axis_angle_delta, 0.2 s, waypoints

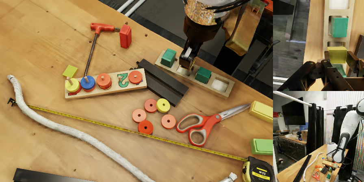R 428 19 55, -1 1 -100, 95 33 0, 31. Camera 766 185 555, -31 -34 -89, -74 68 0

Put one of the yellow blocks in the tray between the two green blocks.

position: 0.4 0.0 0.2; rotation: -0.73 -0.65 -0.21 1.0; gripper: 0.0
